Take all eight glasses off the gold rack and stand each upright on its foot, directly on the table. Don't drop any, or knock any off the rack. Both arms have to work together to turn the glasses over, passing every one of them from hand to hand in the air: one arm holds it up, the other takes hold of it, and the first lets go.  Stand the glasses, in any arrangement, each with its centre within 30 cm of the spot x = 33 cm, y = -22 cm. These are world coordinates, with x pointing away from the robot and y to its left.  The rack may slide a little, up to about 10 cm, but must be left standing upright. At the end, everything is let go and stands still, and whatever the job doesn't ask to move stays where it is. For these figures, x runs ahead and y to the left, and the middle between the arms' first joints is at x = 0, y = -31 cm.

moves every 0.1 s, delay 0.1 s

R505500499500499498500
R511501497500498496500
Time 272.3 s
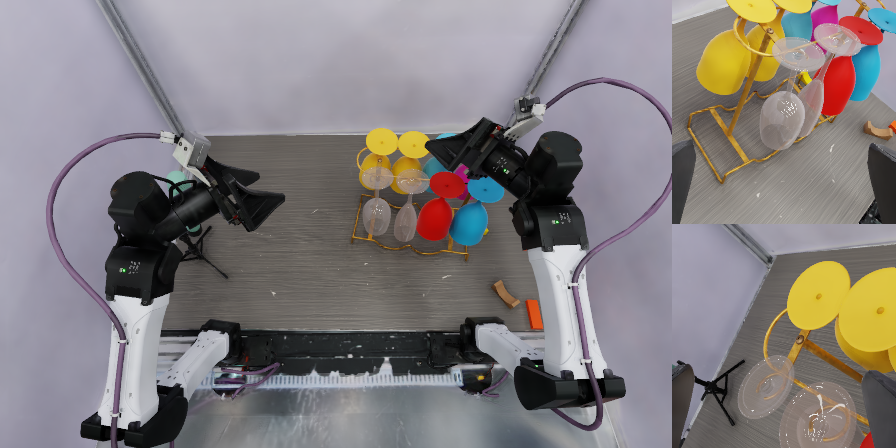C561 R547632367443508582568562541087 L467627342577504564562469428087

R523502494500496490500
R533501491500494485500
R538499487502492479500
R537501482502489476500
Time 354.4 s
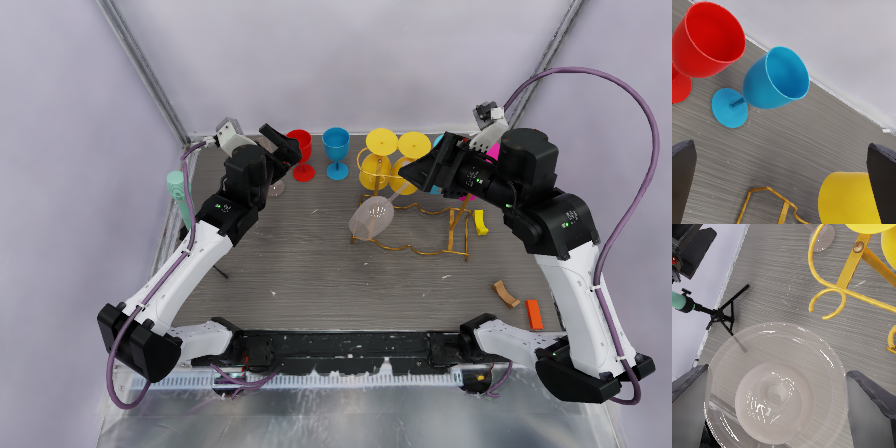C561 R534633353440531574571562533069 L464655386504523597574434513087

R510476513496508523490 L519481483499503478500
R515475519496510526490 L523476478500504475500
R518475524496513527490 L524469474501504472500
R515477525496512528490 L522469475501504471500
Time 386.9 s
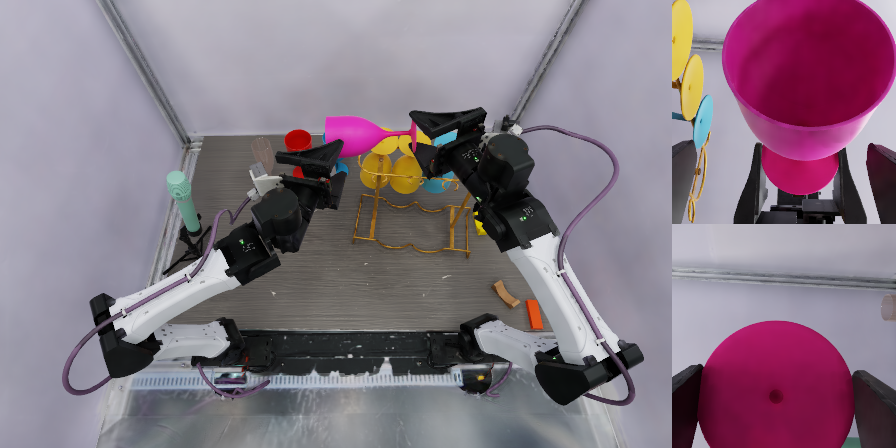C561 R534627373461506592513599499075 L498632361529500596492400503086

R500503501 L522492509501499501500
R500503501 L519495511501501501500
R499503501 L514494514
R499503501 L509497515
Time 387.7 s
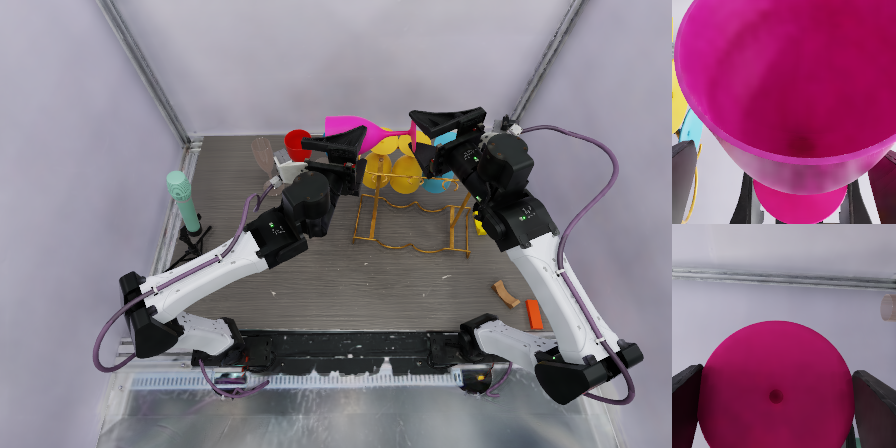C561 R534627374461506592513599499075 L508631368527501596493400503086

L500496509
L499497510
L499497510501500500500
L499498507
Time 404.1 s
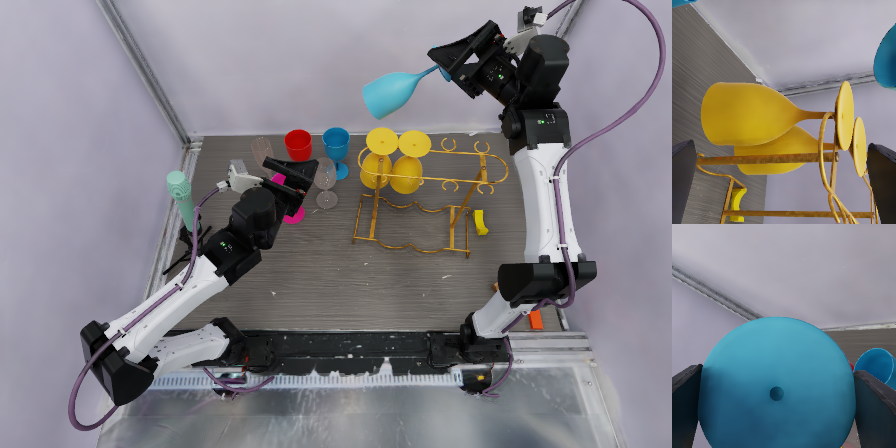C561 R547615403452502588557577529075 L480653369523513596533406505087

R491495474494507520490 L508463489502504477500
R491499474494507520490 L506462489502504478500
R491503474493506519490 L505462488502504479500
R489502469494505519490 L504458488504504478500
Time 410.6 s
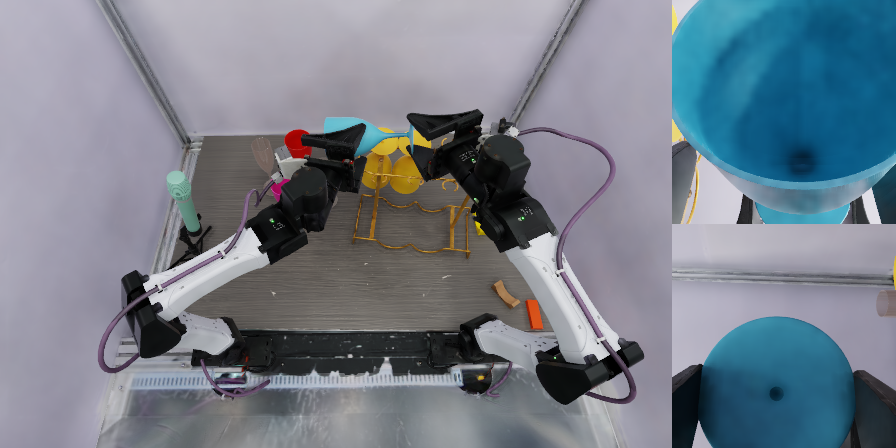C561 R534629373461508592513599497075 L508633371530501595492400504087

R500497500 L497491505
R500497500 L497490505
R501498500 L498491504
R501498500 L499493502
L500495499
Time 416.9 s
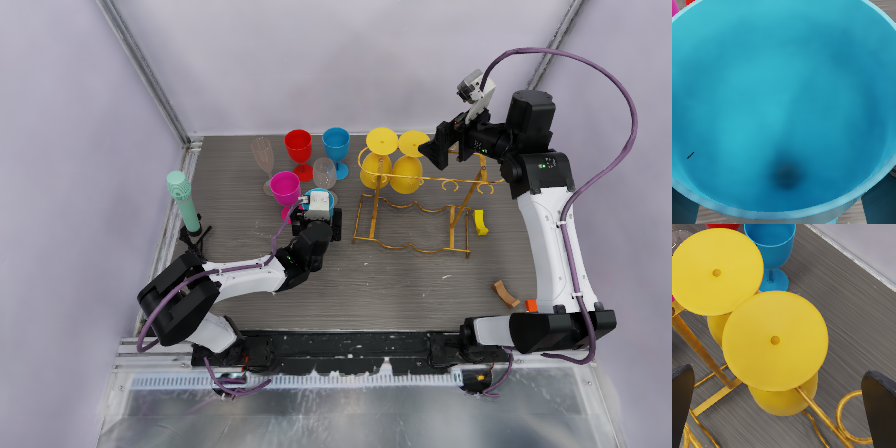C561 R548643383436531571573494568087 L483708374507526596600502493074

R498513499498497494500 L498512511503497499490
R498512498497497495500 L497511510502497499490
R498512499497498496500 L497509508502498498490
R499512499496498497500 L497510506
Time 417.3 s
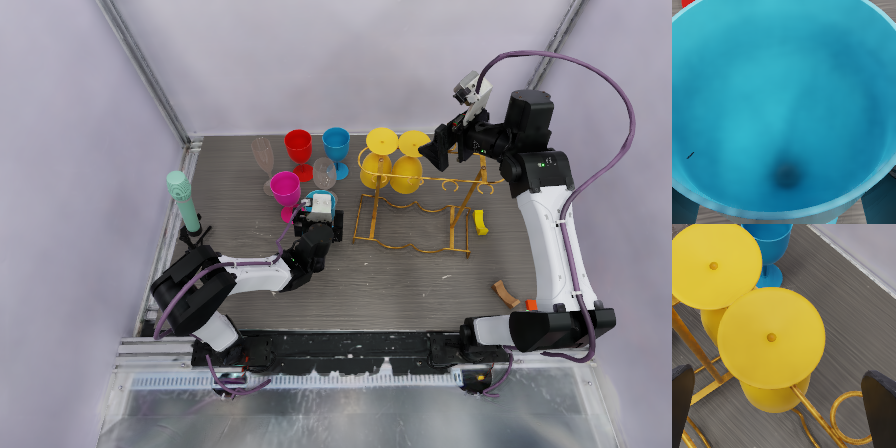C561 R548643383436532570571491569087 L484711376506524597600503493074

R499511499496499498500 L497511505
R499509499497499499500 L498510505
R499504499 L498509505
L497509504
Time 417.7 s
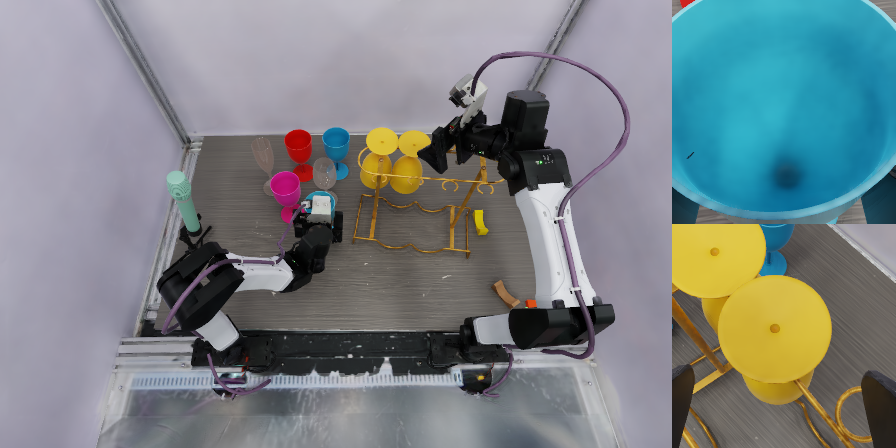C561 R548646383436535568570492571087 L484713377506524597600502494074

L497507504
L497506503
L497505503
L497504503
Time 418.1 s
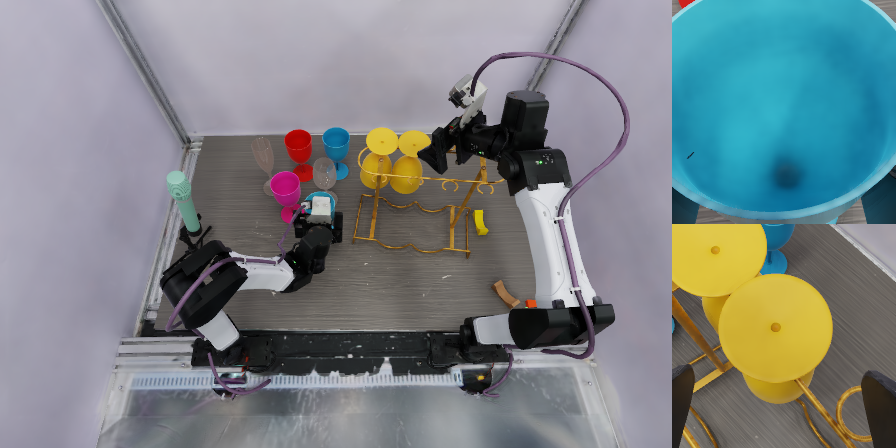C561 R548646383436535568570492571087 L484714377506523597600501494074

L497505503
L497505503
L497505502
L498503501
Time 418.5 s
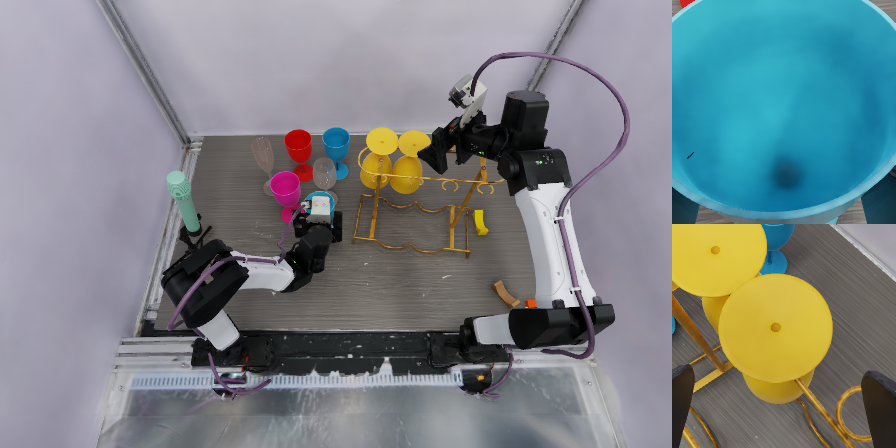C561 R548646383436535568570492571087 L483715378505523597600501494074

hold
hold
hold
hold
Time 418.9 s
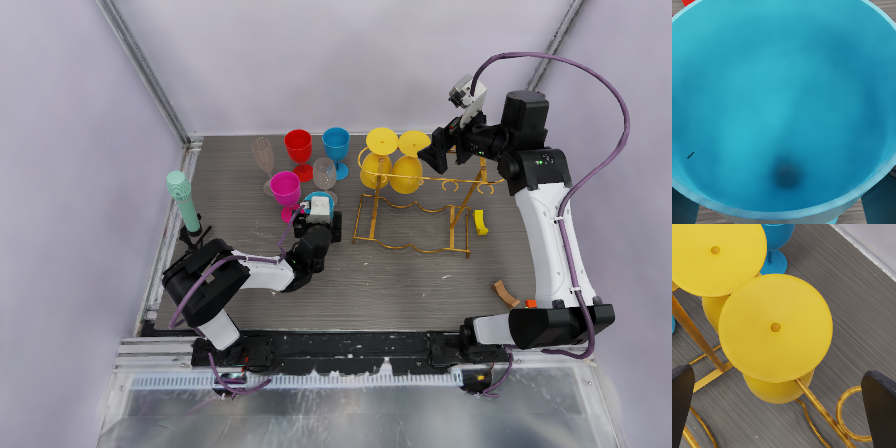C561 R548646383436535568570492571087 L483715378505523597600501494074

hold
R499501504501501500500 L500501500
R497503508502502499500 L500502500
R492509513502502498500 L500503500
R488516518501503497500 L500504500
R492514517500503497500 L500503500
R493516519499504498500
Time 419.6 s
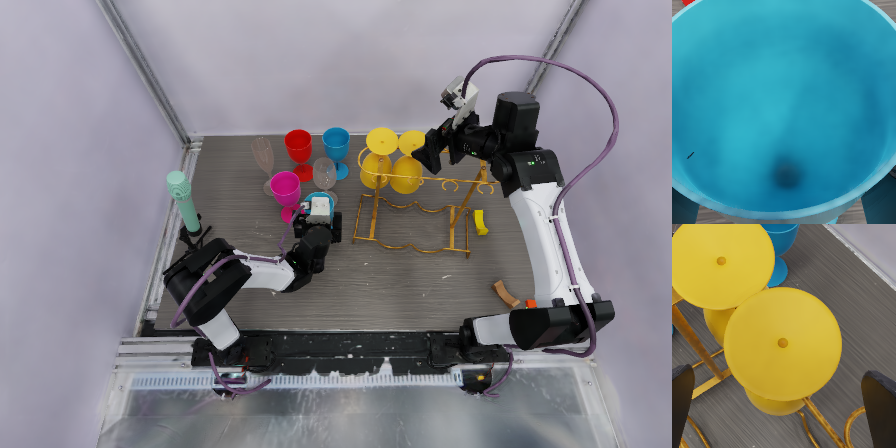C561 R544647385435535568569489572087 L483716378505523597600501494074

R495516519499504498500
R494515517499503499500
R494515515 L500500500500500500514
R496514514499503500500 L500501499500500500514
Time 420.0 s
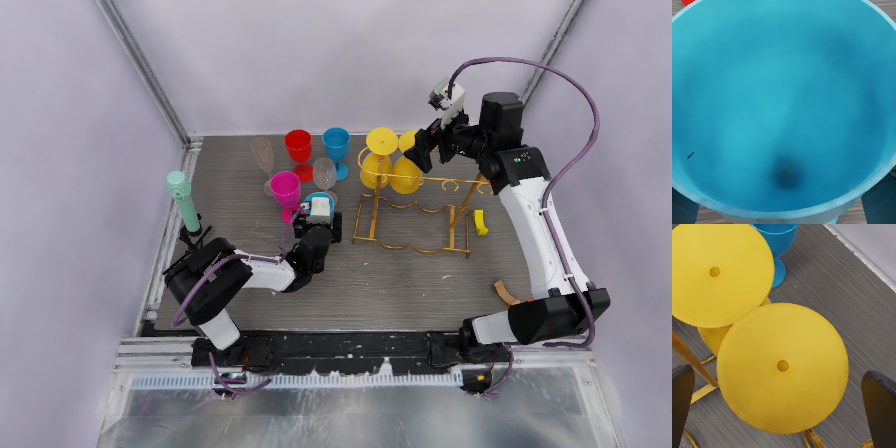C561 R541651388436536568569488572087 L483716378505523597600501494074

R497513513499503500500 L500501499500500501512
R497511512499503500500
R498509510498503500500 L499502499
R498511509498503500500 L499502499
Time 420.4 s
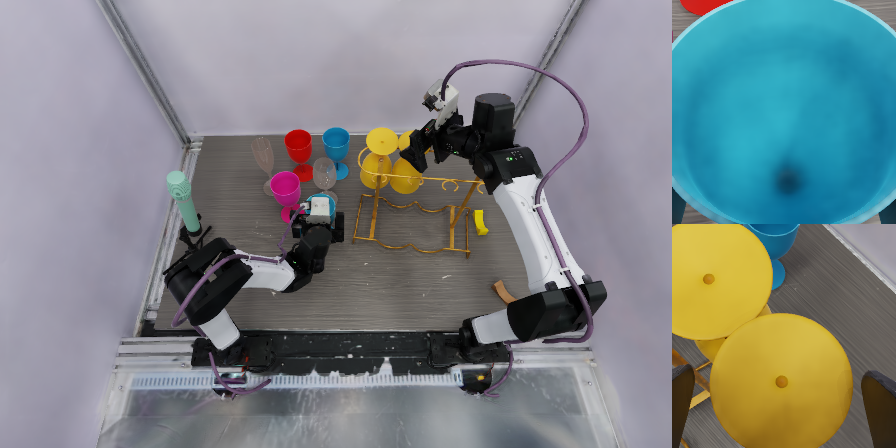C561 R539653390436536568569488572087 L483716378505522597600501494086

R498512508497502500500 L500502499
R499511507497502500500 L499502499
R500510506497502500500 L500502499
R500508505498502500500
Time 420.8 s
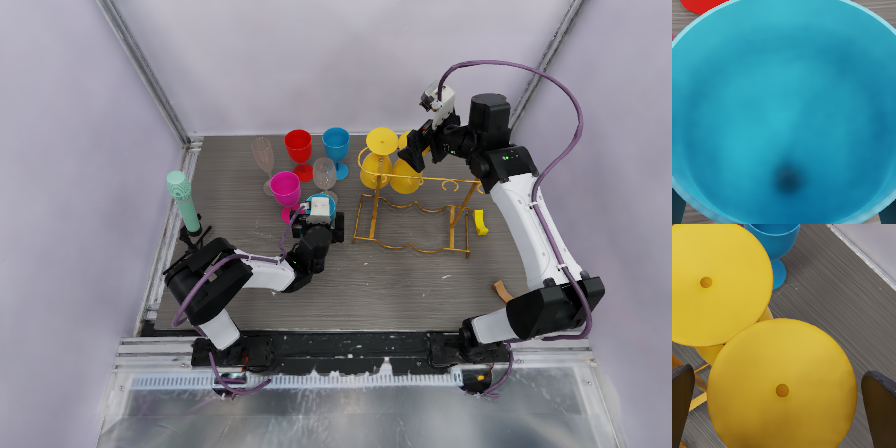C561 R539655391436537567568488572087 L483716378505523597600501494086

R501506504498502500500
R501506504498502500500
R501506504498502500500
R501506504498502500500
R501505503
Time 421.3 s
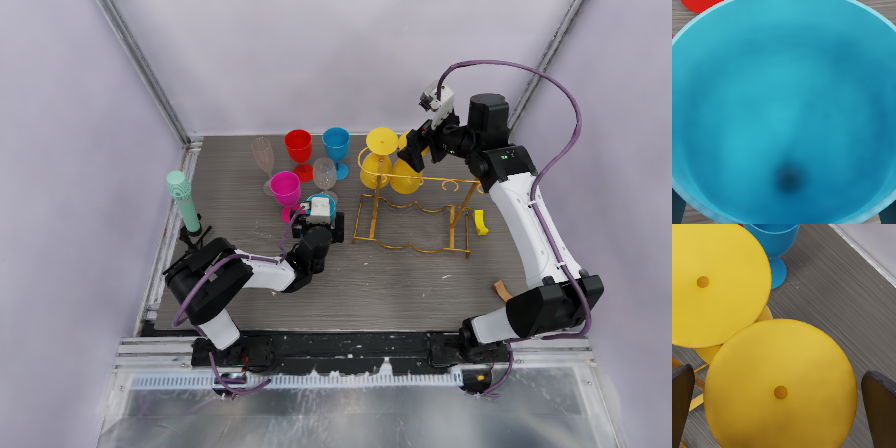C561 R539656392436538567569489572087 L483716378505523597600501495086

R500503502
hold
hold
hold
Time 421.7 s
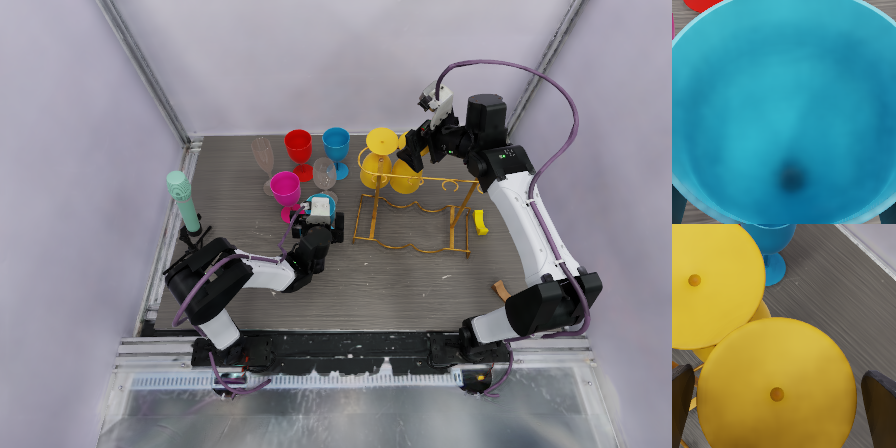C561 R539657392437538568570490571087 L483716378505523597600502495086

hold
R501500500500501500495
R503500501500501500495
R503500501500501500476
R502499500500500500479
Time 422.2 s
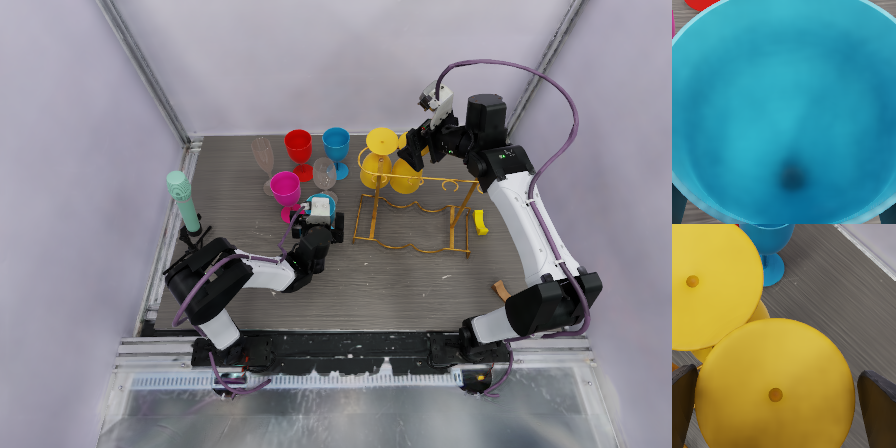C561 R539657393437538568570490571080 L483716378505523597600502495086

R502499500500500500485
R502499500500500500488
R502499500500500500488
R502499500500500500488
R502498499 L500500497
R501497498 L500502494
R500493499 L500503484
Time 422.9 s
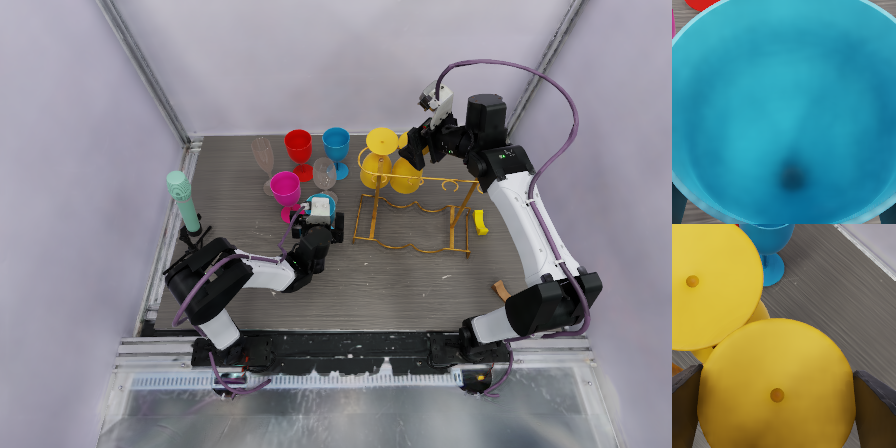C561 R539657393437538568570490570075 L483716378504523597600502495086

R500488501 L499504475
R501486506 L499494468
R502485511 L498480466501498496500
R503486515 L497461472502497493500
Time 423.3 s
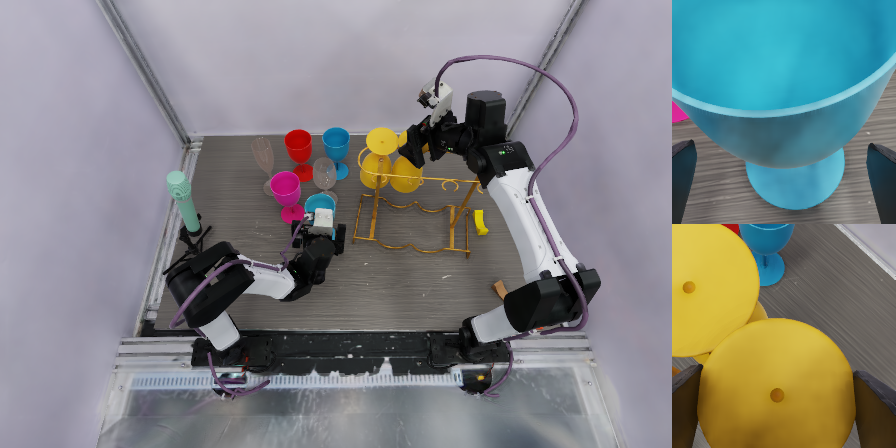C561 R538656395438539567570490571075 L483719369506525597599507492086

R504488517 L495452477502497493500
R504489514 L492462484500496496500
R506487520502499501490 L492462488499497494500
R507482525503499503490 L494460489498498490500
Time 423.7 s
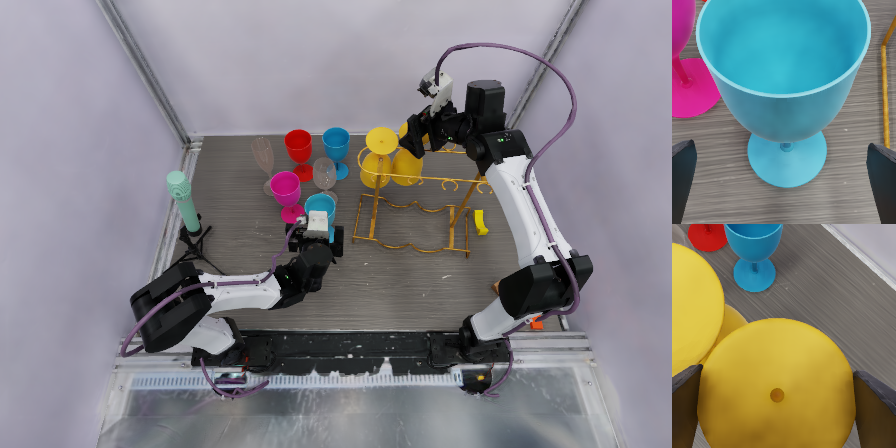C561 R539655400438540568571492570075 L483707363506522597600501494086

R507481523503499503490 L496465490498499490500
R512477523503501506490 L496465491499499486500
R516473523503503509490 L498470492498500483500
R519466525504504511490 L497473492497500482500
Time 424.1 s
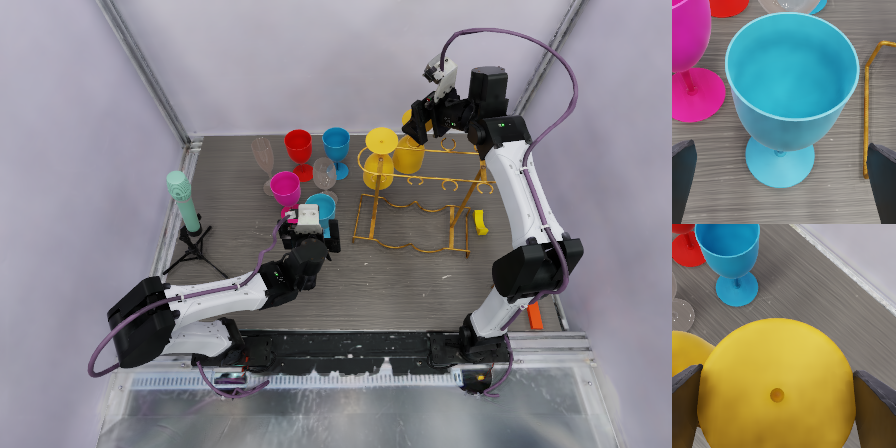C561 R542653409438538569572493569075 L481697361506522597600492495086

R522459528504506516490 L499465493497501477500
R521453530504507521490 L502458493498501472500
R517447526503507525490 L503456495498502469500
R513443521503508528490 L501457497497502468500
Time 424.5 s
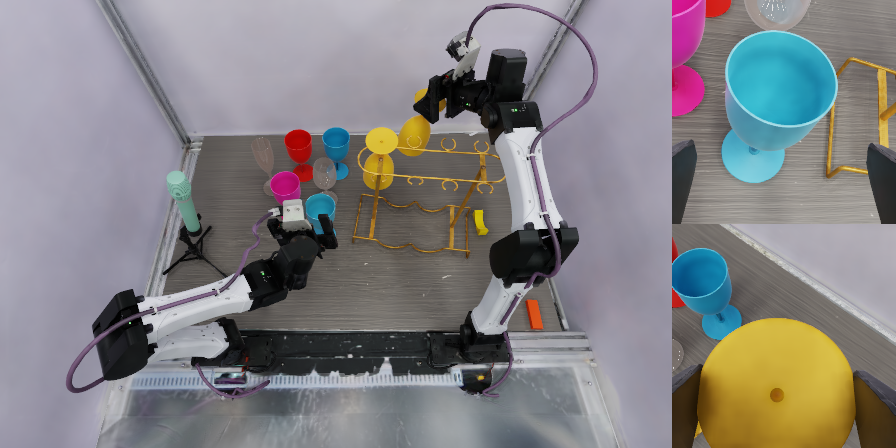C561 R550646419440529575579503562075 L480688358511522597596474495086

R506441512502508529490 L501458499497502468500
R502439505502508530490 L503457499497502468500
R498437499501508530490 L506457499497503467500
R498436496500508530490 L506456500497503467500
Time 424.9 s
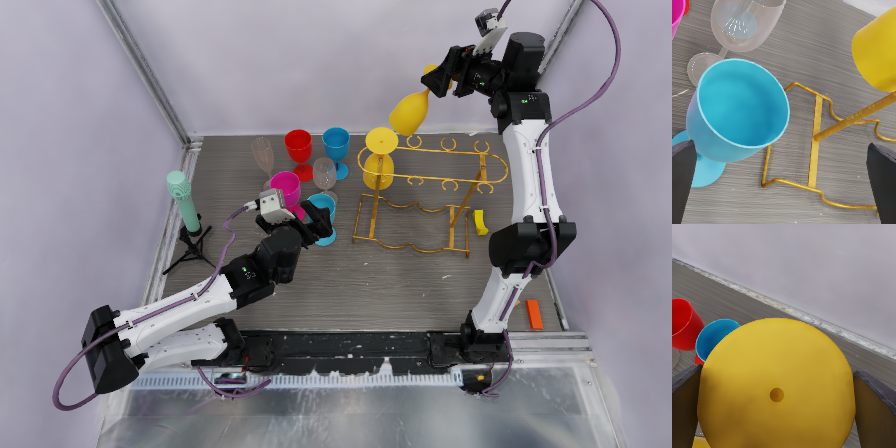C561 R552634424442515580580525554075 L480677359516520597586449497086

R497439491499509529490 L506456501497503466500
R496443487497510529490 L506454501498503466500
R492453480495510529490 L506453501498504466500
R490454471494510529490 L506452501498504466500
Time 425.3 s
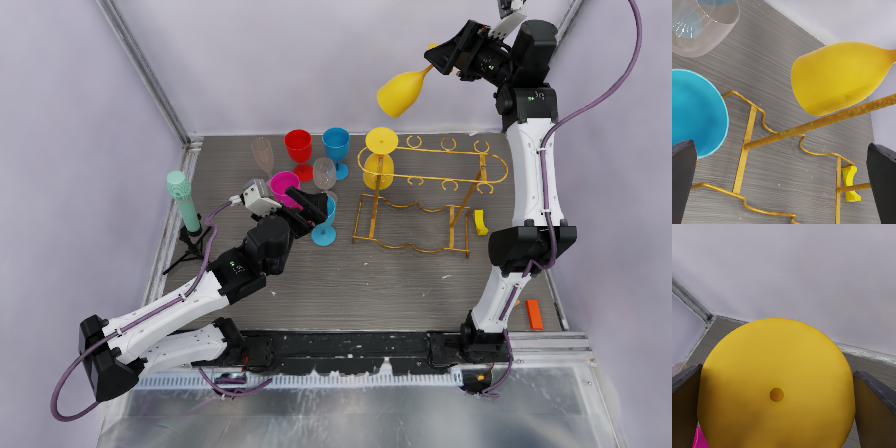C561 R552622423446505584575548545075 L480667360520517596568427499086

R485455457495508529490 L506451501498504465500
R484456447496508529490 L506450500499504465500
R486464443496508527490 L506452499499504466500
R487472444496508526490 L505453500499504467500
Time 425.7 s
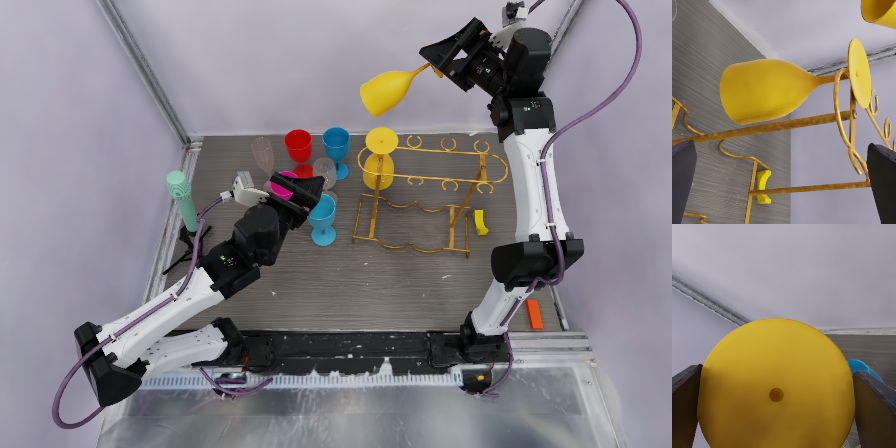C561 R546619415451505587563571532075 L481657362525513596545411500086

R491477457497507521490 L504460499500503473500
R493487462496506519490 L503461500500503474500
R493493463495506519490 L504462500500503475500
R493500464495506518490 L504462501501503476500
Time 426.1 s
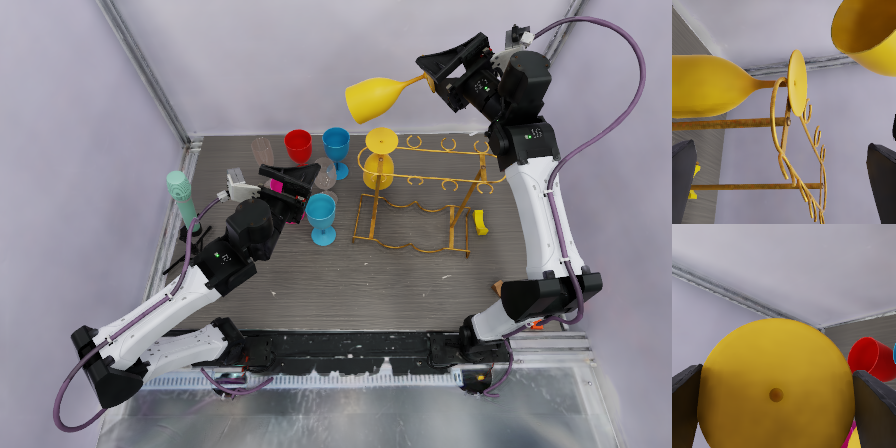C561 R542618401454503589550584522075 L482649362528509596524403502086

R491500459495505518490 L503461501501503476500
R492494457496506519490 L503461501501503477500
R494494459497506518490 L502461501502502477500
R495495463497506517490 L502464500502502481500
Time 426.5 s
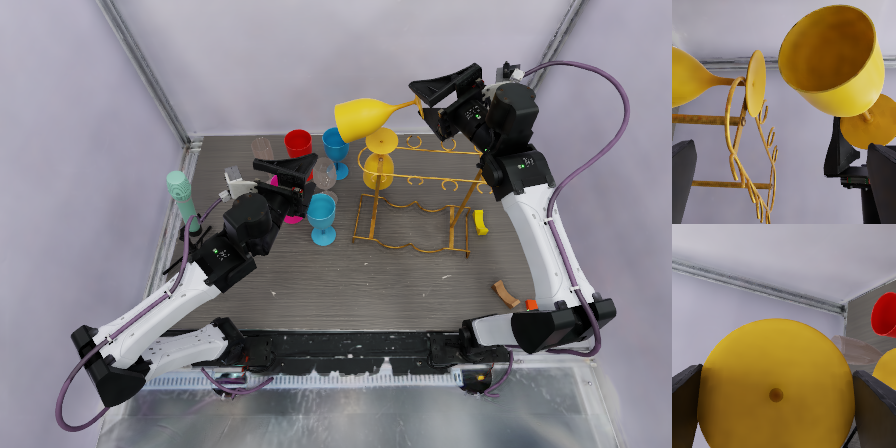C561 R537625390456508589537592510075 L483643363529506596507400504086

R498496469497505516490 L501470499503502484500
R499497475498505514490 L500474499503502487500
R500497480498505512490 L500476498503502489500
R500494483499504510490 L500476498503502490500
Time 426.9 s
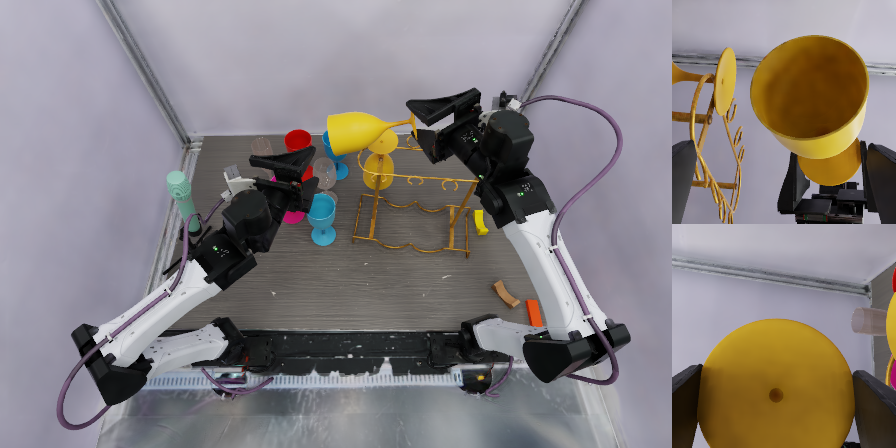C561 R535628381457509590526597502075 L483640364529504596498400505086

R501491486501504509490 L500477498504502491500
R503492488501504507490 L500478498504502492500
R502493488501503507490 L500479498504502493500
R502492488502503506490 L500480498504502493500
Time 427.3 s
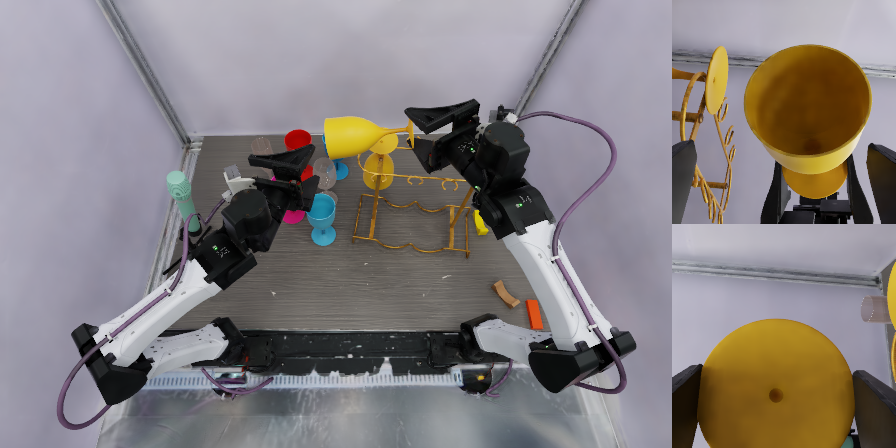C561 R534629377458510590520598498075 L484639364529504596495400505086

R502493488501503506490 L500480498504502494500
R501493488502503506490 L500482498504502494500
R502491490502502505490 L499486498503502496500
R503491492502502504490 L500493499
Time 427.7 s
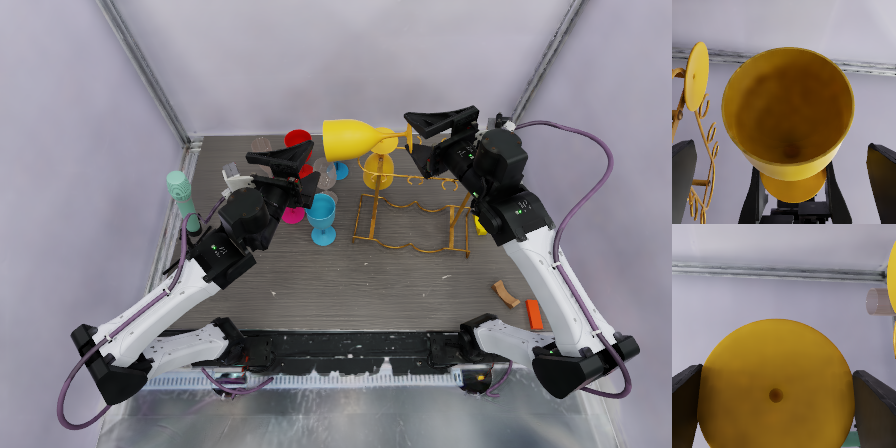C561 R533630375459511590516599496075 L484635363530500595491400503086

R504489495503502503490 L500498499
R504489495503502503490
R504490495504502502490
R504490495504502502490
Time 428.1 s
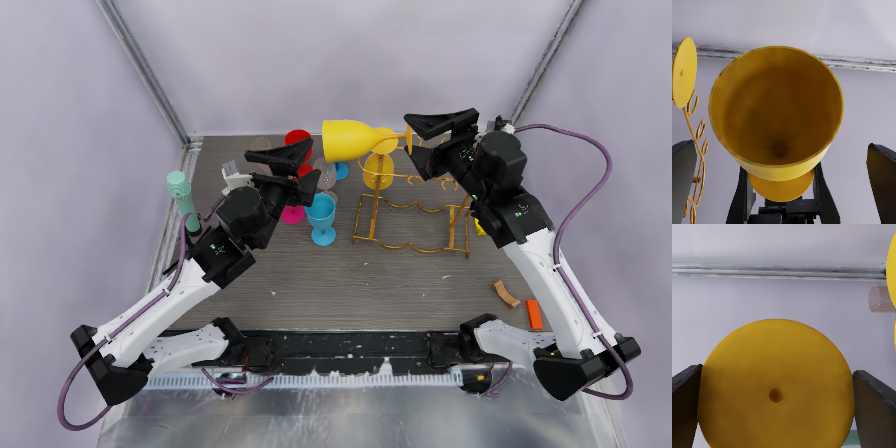C561 R533630374459511591514599495075 L484634363531498595489401502086

R503490495504502502490
R502491497503501501490
R501495500
hold
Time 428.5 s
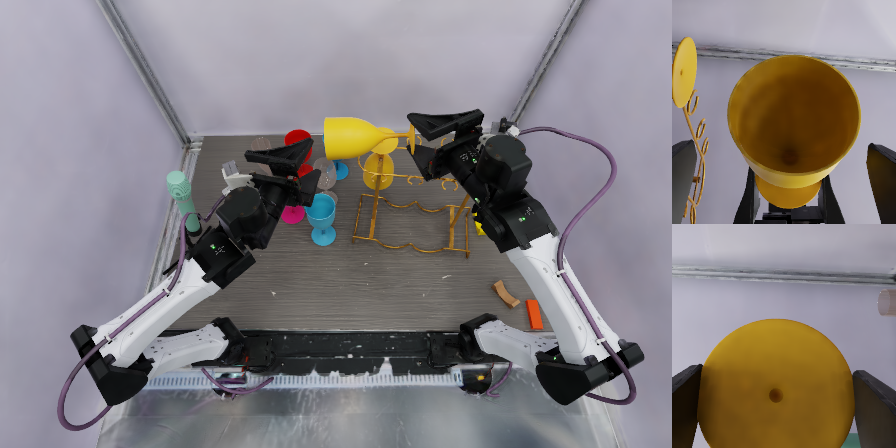C561 R534628373460507591513599498075 L484634363531498595489401502086

hold
hold
hold
hold
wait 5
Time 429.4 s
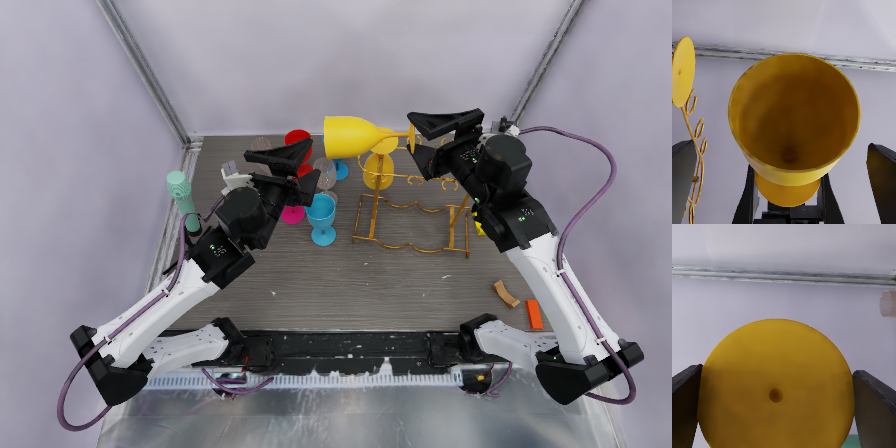C561 R534628373460507591513599498075 L484633363531498595489401502086

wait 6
L504500501499497501500
L507498502500494502500
L522495500500494503500
L535493498500495504500
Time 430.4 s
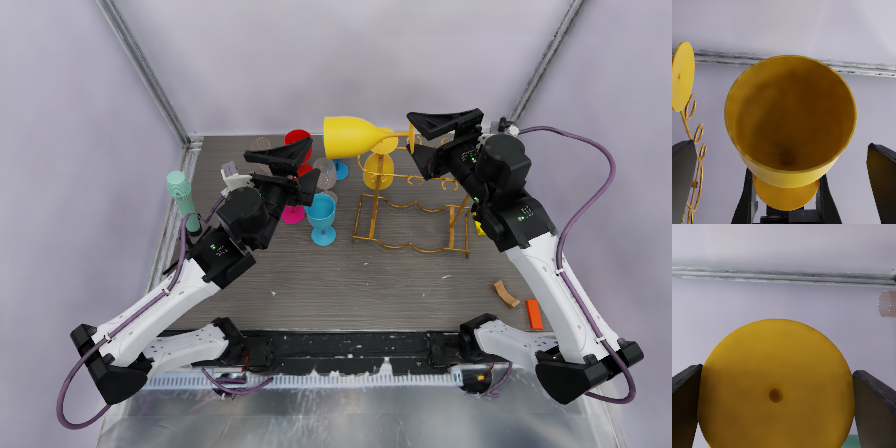C561 R533628373460507591513599498075 L485633363529498596489401502086

L534493499500496503500
L534493502500497503500
L531492505501498501500
L527491506
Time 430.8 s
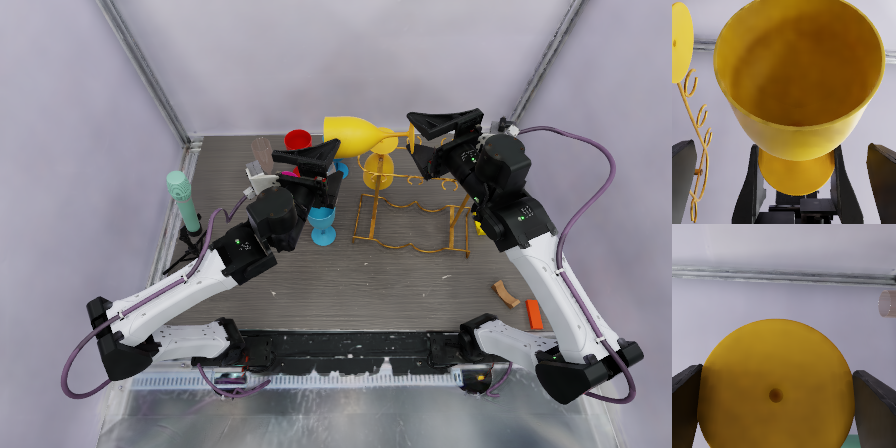C561 R533628373460507591513599498075 L497632362529501596493400503086

L526494510501500500500
L522495513501501500500
L518494515
L514495514
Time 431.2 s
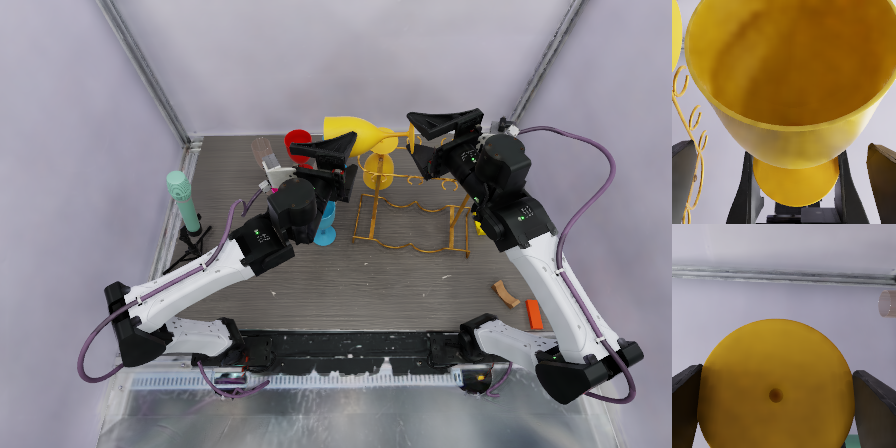C561 R533628373460507591513599498075 L504631365529501596494400503086

L509497515
L506496514
L506495512
L506495510
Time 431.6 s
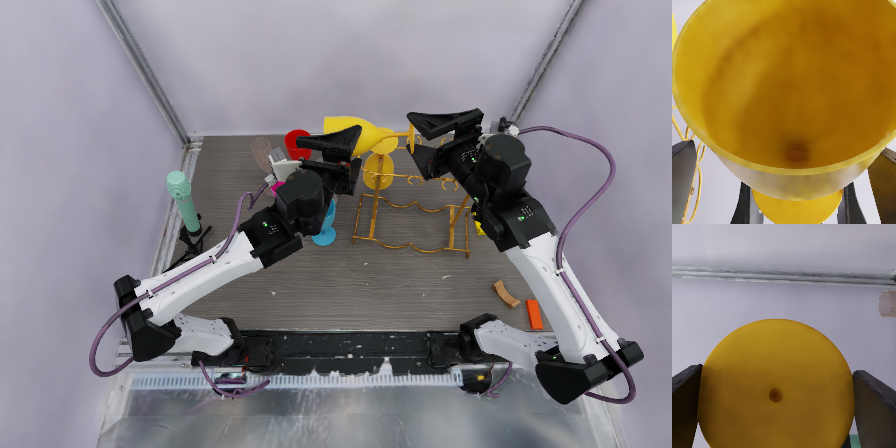C561 R533628373460507591513599498075 L506631369528501596494400503086

L506496509
L505497510
L504497510501501500500
L504497508
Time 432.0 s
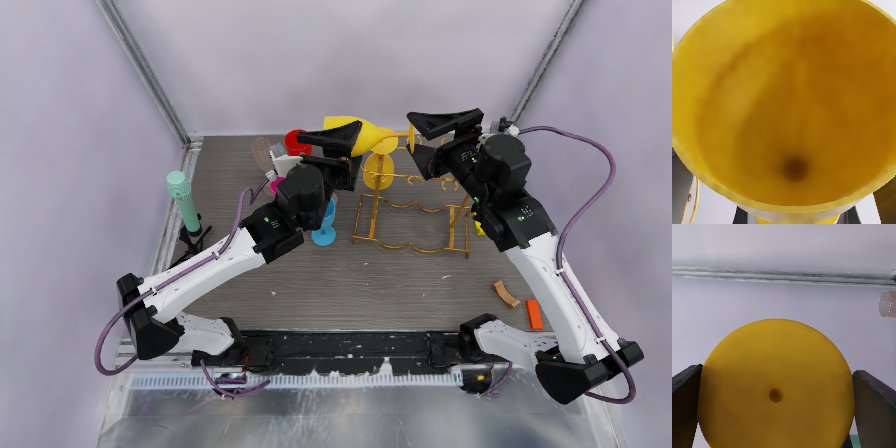C561 R533628373460507591513599498075 L506631371528501596494400503086

L504497505
L505498503
L505499502
L504499502
L504499502
L504499502
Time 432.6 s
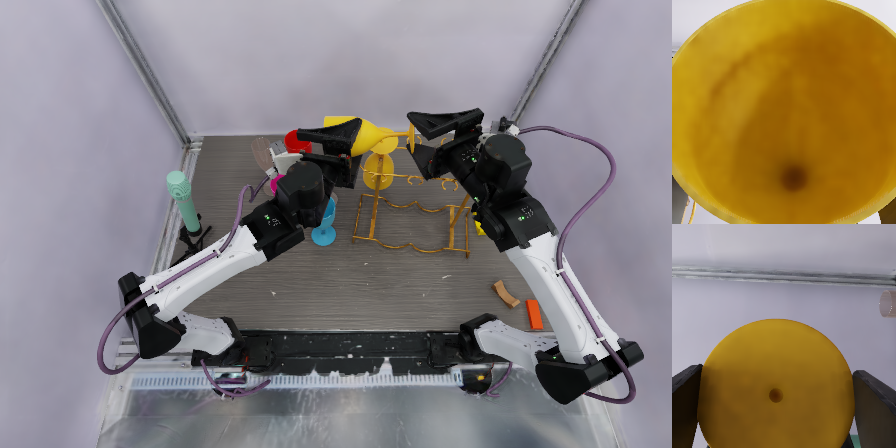C561 R533628373460507591513599498075 L506631372528501596494400503086

L503498502
L501498501
L500498500
hold
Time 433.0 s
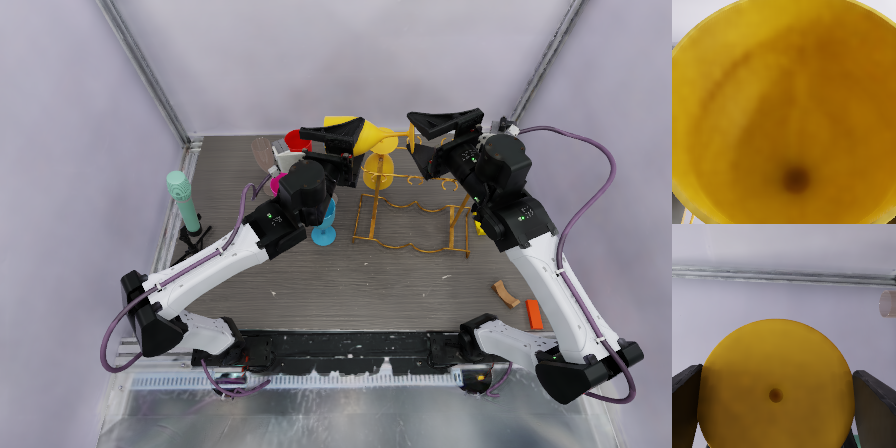C561 R533628373460507591513599498075 L507631373529501596494400502086

hold
hold
hold
L499500500500500500474
L499500500500500500474
